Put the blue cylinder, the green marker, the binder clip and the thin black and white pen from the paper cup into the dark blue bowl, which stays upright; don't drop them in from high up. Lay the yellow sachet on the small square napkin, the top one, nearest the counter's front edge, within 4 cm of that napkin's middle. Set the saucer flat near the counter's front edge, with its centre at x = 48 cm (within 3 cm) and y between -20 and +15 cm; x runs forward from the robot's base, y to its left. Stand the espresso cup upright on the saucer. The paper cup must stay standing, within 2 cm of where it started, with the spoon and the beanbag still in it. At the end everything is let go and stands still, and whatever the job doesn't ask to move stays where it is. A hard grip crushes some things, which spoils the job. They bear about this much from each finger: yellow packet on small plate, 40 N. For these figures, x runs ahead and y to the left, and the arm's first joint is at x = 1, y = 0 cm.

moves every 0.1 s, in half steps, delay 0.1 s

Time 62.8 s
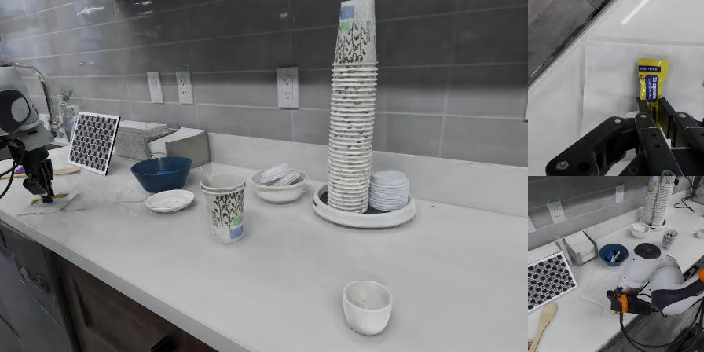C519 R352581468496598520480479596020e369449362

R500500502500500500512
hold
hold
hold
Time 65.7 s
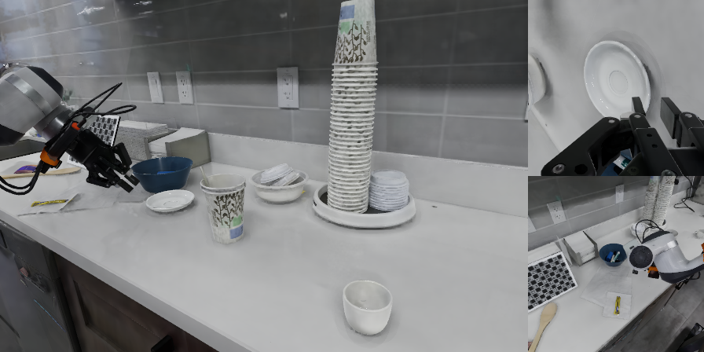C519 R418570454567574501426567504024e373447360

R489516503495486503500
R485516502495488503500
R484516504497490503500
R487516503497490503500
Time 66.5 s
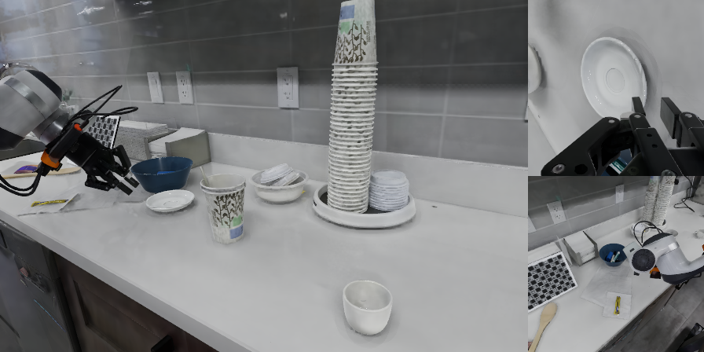C519 R417572454567574503426567496024e373447360

hold
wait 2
R516522500
R535544500
R545554503
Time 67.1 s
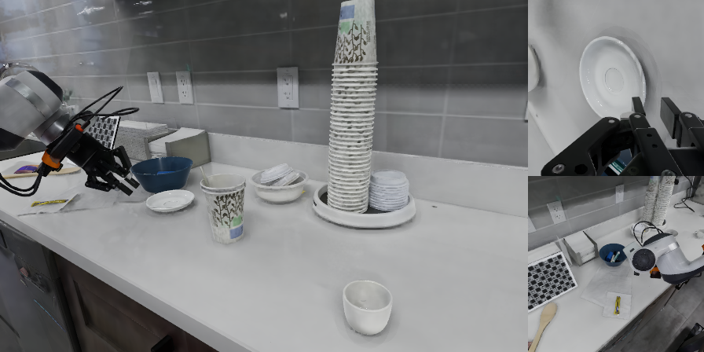C519 R417573454567574503426567495024e373448360

R549558504
R541544508
R532528514504504499500
R520514517506504499500
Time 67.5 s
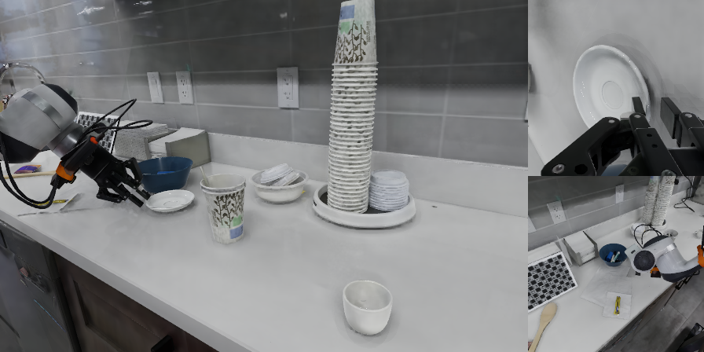C519 R423580453566575502426566493024e375450364

R510506517506504499500
R507502514506504499500
R505502514504504499500
R505502512504504499500
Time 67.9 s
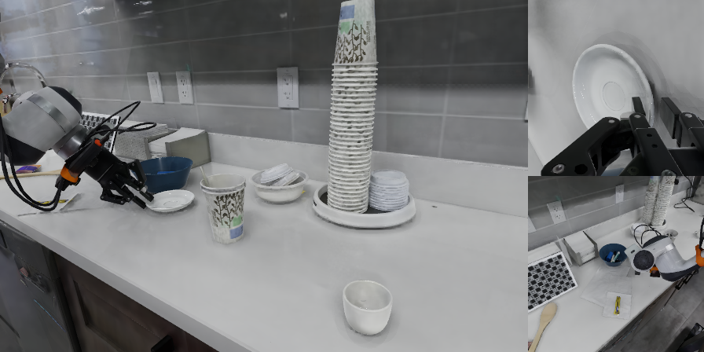C519 R425581453566575503425566494024e376451365

R505502512504504499500
R506504510
R504504507
R501504504
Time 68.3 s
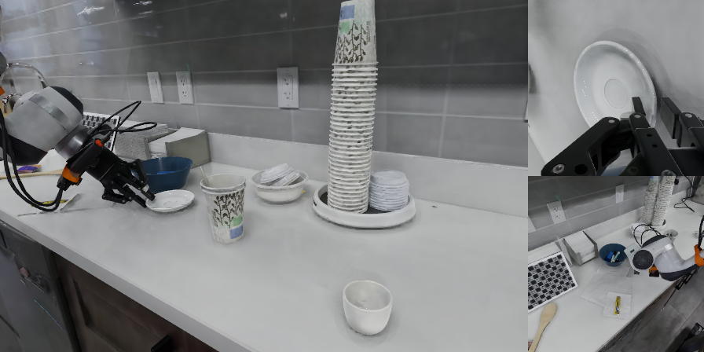C519 R425581454567575503426567496024e376452365

hold
hold
hold
R499498496
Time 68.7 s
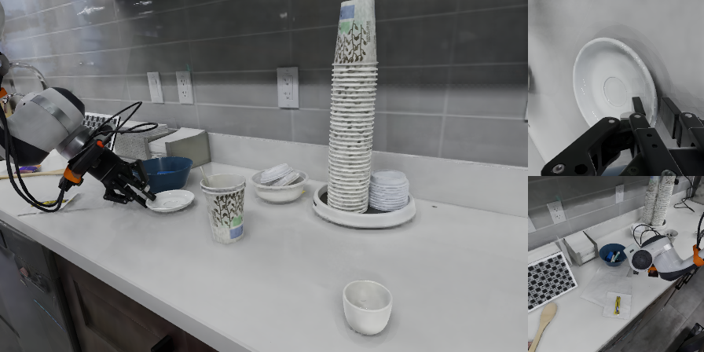C519 R426581455567575503426567496024e376452366

R499498496
R499498496
R499498496
R499498496
R499498496
R501498496
R501498496
R501498496
hold
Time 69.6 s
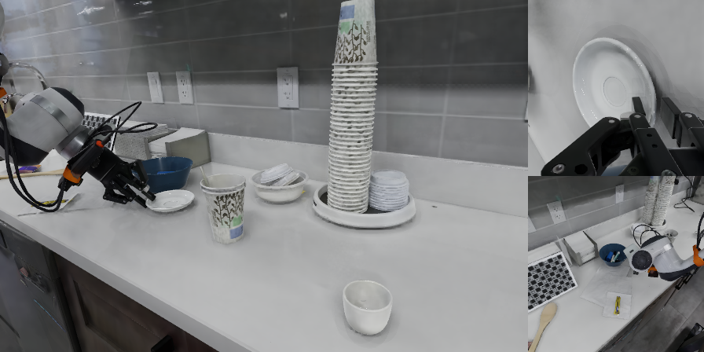C519 R425581455567574503426567496024e376452366

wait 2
R500500498500500500477
R500500498500500500477
R500498498500500500481
R500498498500500500491
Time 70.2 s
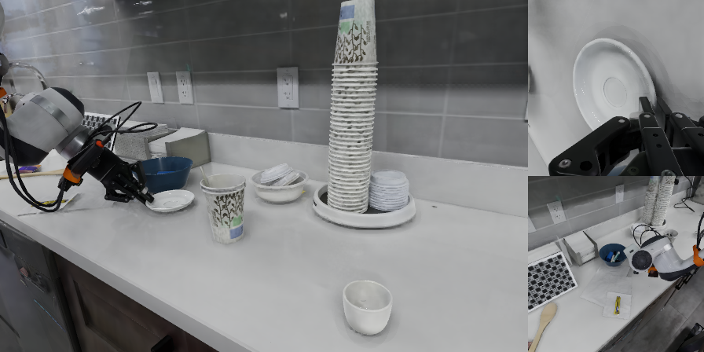C519 R425581455567574503426567496008e376452366

R499476494500500500495
R501454488500502500495
R502452451500510498495
R501456414499520496496
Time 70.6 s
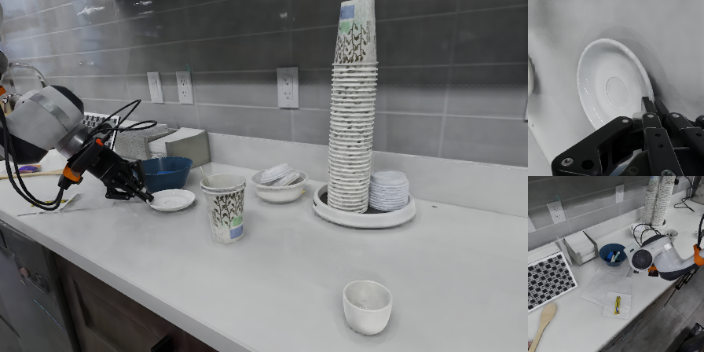C519 R426579455567574503426568497005e376451364

R501468362499532496496
R499474329499540494496
R498476314499542494496
R497476312500544492496
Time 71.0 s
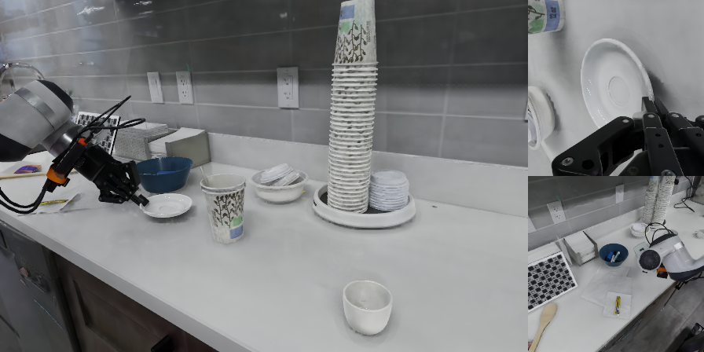C519 R428576437570571491429570507005e375446358

R499482339501538494496
R498490368503532495496
R496508417502520499496
R497524454502512500497
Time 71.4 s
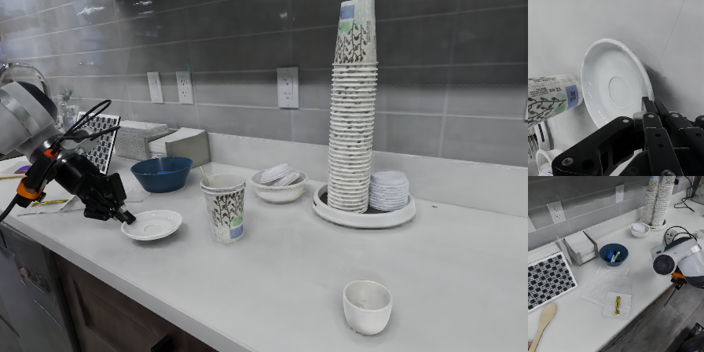C519 R428576414570568478435574519005e374442350

R497528481502508500496
R499526496
R501520504
R502514509
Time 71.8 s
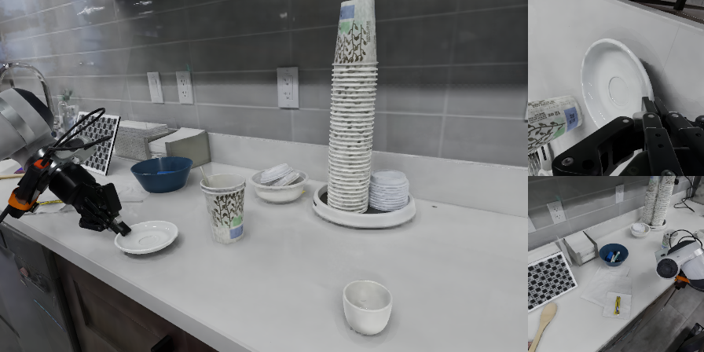C519 R428579408570567475436574521005e374441350

R501510513
R503506513
R502504515
R503504513
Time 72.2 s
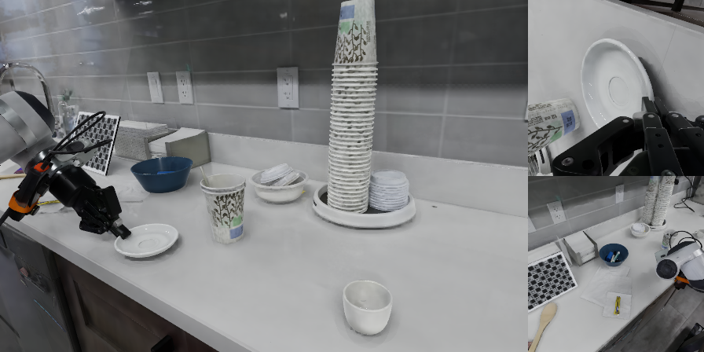C519 R428580408569568475436574522005e374442350

R500502510
R499502506
hold
hold
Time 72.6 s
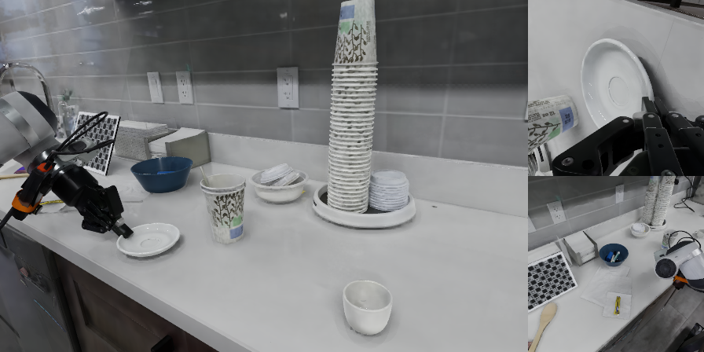C519 R428581410569568476436573523005e374442351

hold
hold
hold
R500500498500500500515
R500500498500500500515
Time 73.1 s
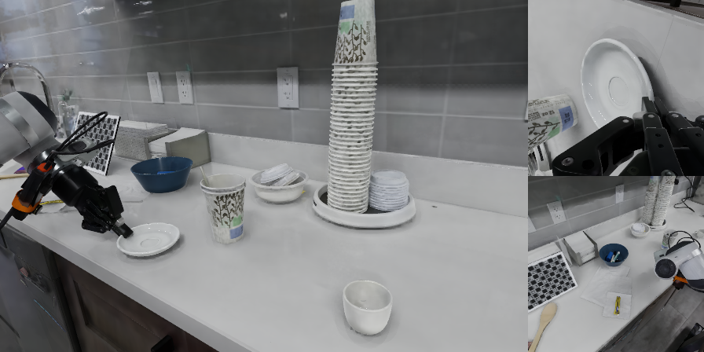C519 R428581410569568476436573522005e374442351

R492474500500500500513
R485448502
R500426490501500504540
R517412473501500511540
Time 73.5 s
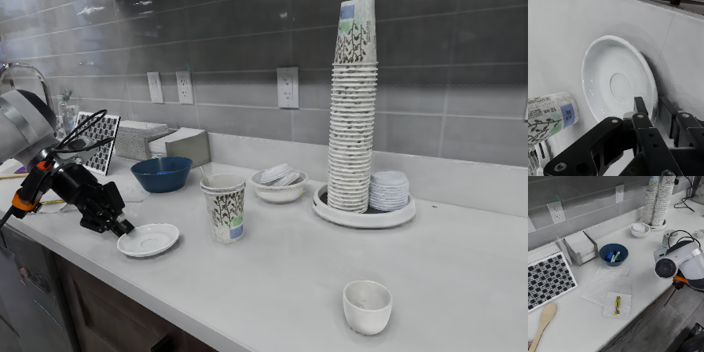C519 R428579411569568477436573523021e374442350

R560426441503500519540
R599444409505502528540
R627468387510502535540
R636478381511500538538
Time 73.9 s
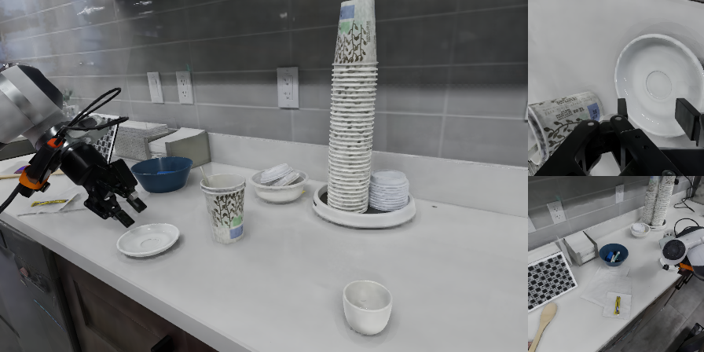C519 R438570406564573477432568526055e376437339

R638482384514498536529
R632482390514498534520
R629484396514498534511
R627486404514498534500
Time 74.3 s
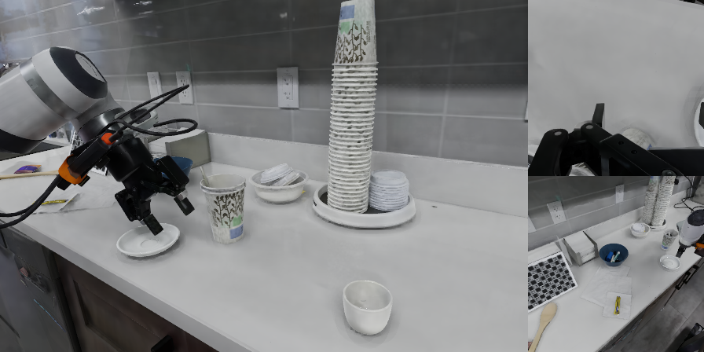C519 R462568389550585481421553531088e381435328

R632484409514496534500
R641484413513496532500
R650488418513496530500
R656494419511496530500
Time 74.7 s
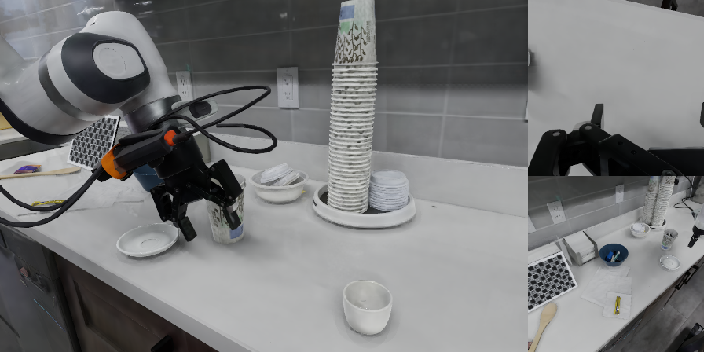C519 R482565372533594487414535536089e386436324

R660500420511496530500
R662502418509494529500
R659504422509494531500
R658504428509494531500
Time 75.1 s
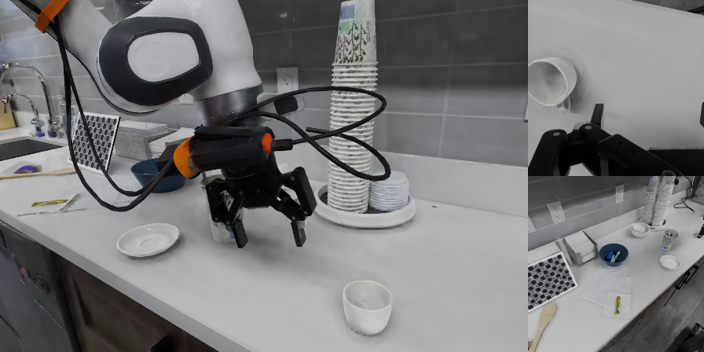C519 R505563357519598493410520539089e396440329

R640506442509494529500
R625508454510496527500
R595510474509496521500
R573510489508494516500
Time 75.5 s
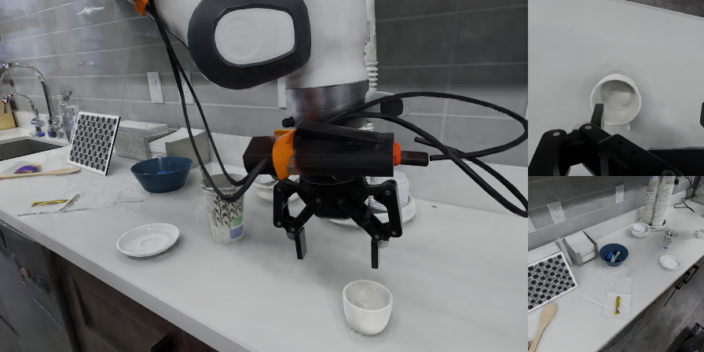C519 R524562345506600496409507540089e410448333

R544508505508494510500
R526506513506494508500
R511504515507496506500
R504500516507496504500
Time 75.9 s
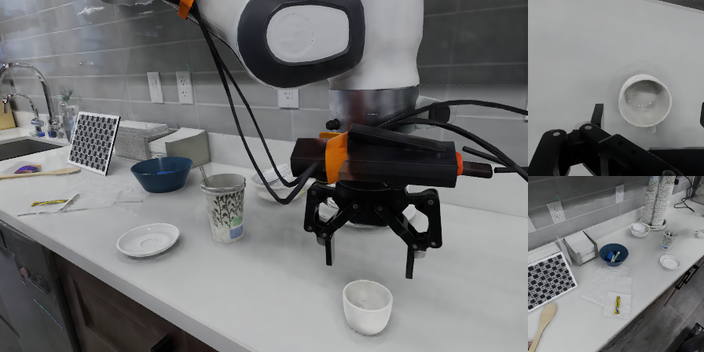C519 R531563343502600497408503540089e418454335

R501500513507496504500
R500500510507496504500
R501500506505498503500
hold
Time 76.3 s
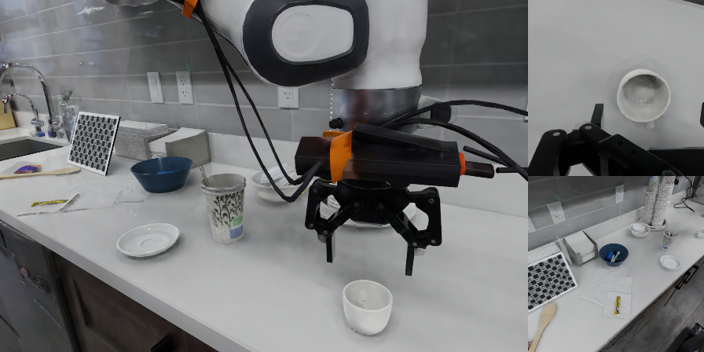C519 R531563344501600498408501539089e418455335

hold
hold
hold
hold
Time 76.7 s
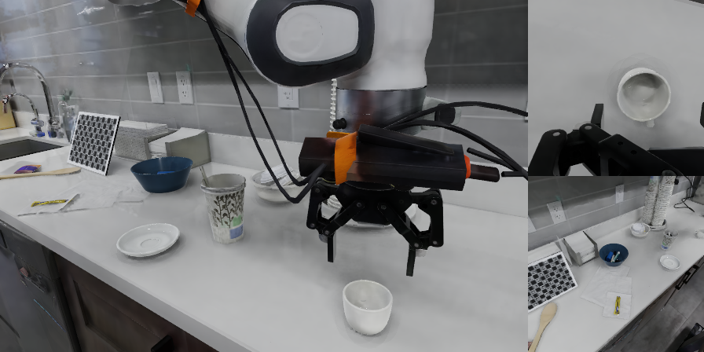C519 R531563344500600500408500538089e419456334

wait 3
R504524501500492500500
R507550504500484500500
R509574504500484500500
R514590501500486498500
R516582500501492496500
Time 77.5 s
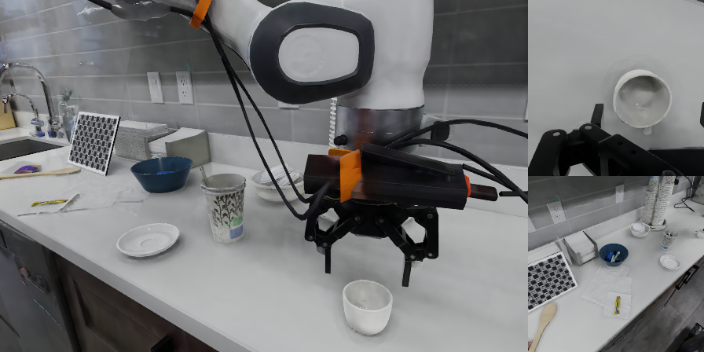C519 R530569345498600500405498532089e421458335

R515566499499496496500
R511542499
R506524499
R506510501501498494500
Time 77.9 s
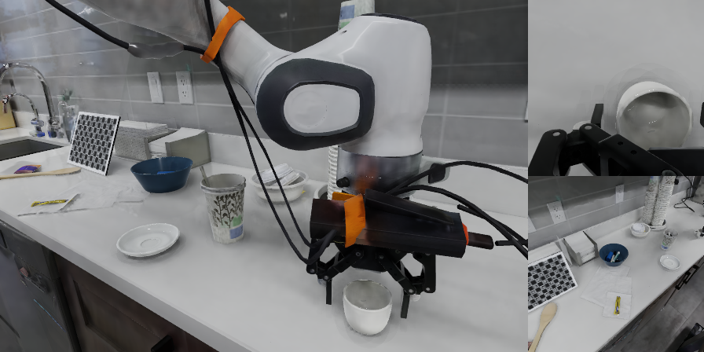C519 R531580345497600499405498530089e425462336

R506504501501500494500
R506502499501500494500
R504502499
R504502499
hold
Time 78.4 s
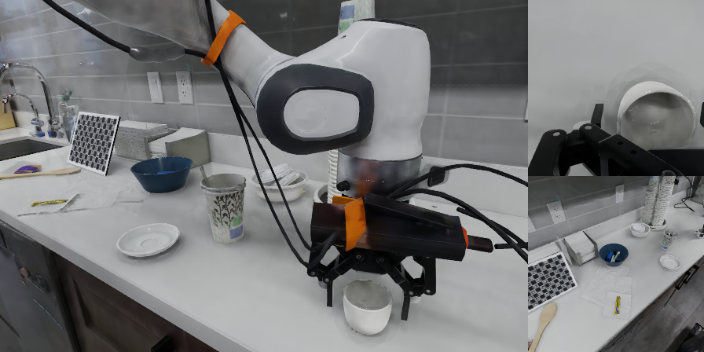C519 R531580345498600499405498530089e425462336

hold
R496502499
R496500499
R496498501
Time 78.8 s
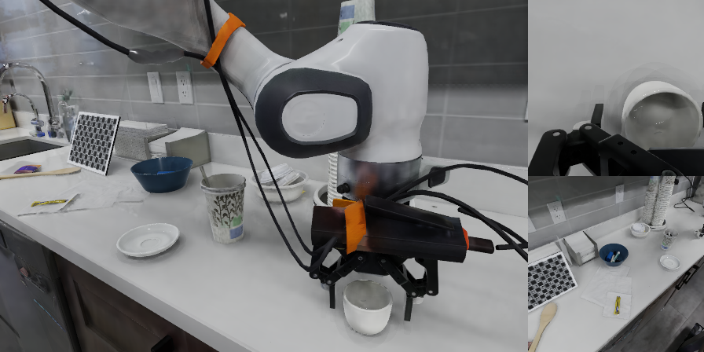C519 R532581345500600499405500530089e425462336

R496496501
R496494501
R496494501
R496494501
R496494501
R496496499
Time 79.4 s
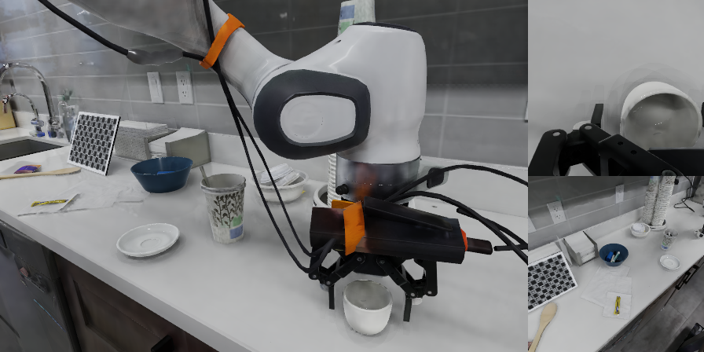C519 R532581345500600499405500530089e425462336

hold
hold
hold
hold
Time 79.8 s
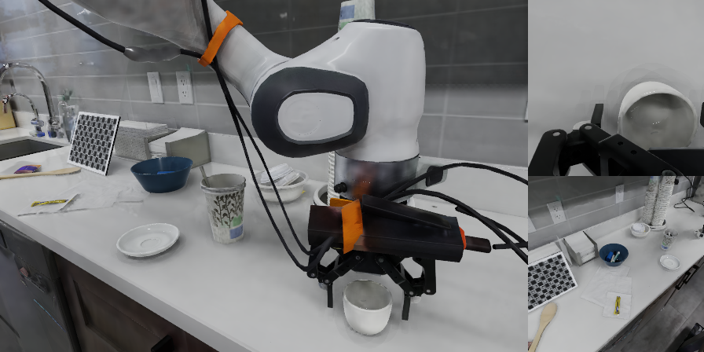C519 R531580345500600500405500530089e425462336

hold
R502500500500500500460
R502500500500500500460
R502500500500500500460
R502500500500500500460
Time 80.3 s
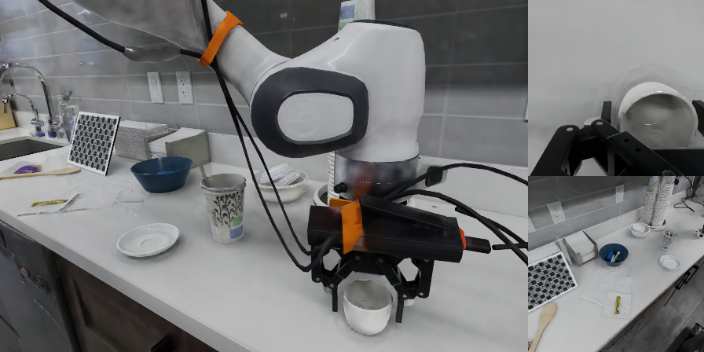C519 R531581345500600500405500530070e425461336

R502500500500500500460
R502500500500500500460
R502500500500500500460
R502500500500500500460
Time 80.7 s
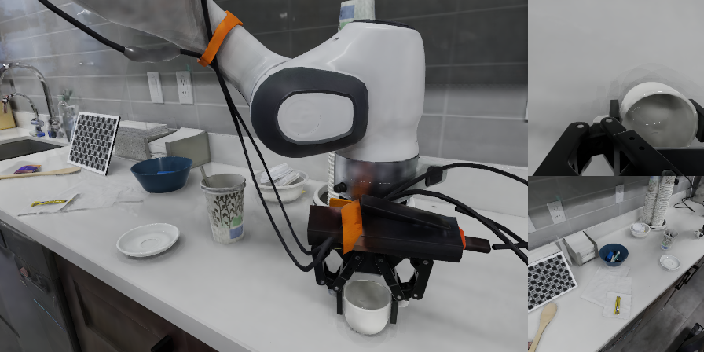C519 R531580345500600500405500530063e424461336

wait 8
R500478502
R495458505
R466454522
R435458538
R390470563
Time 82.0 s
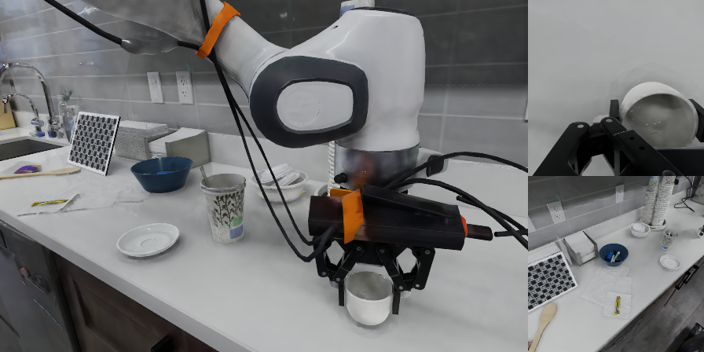C519 R531577347501600501405501530063e423459336

R352480581
R331484590
R323486592
R320484587
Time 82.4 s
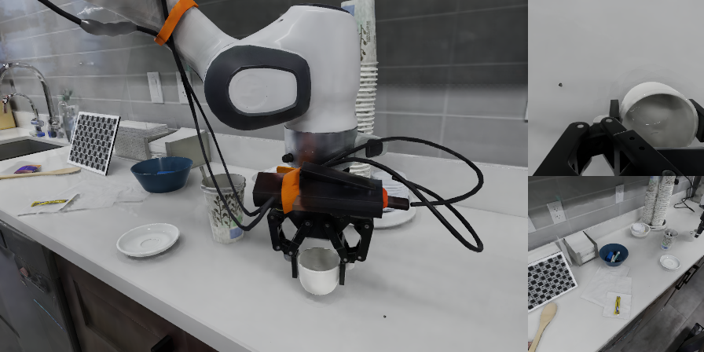C519 R515575360499600501404499529063e413452337

R321484582
R324484578
R329484577
R332484578
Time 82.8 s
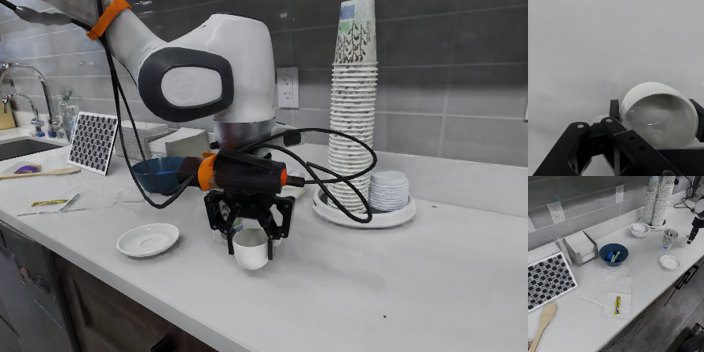C519 R490574376498600500404498528063e400443336

R334484579
R338484580
R340486580
R350486574
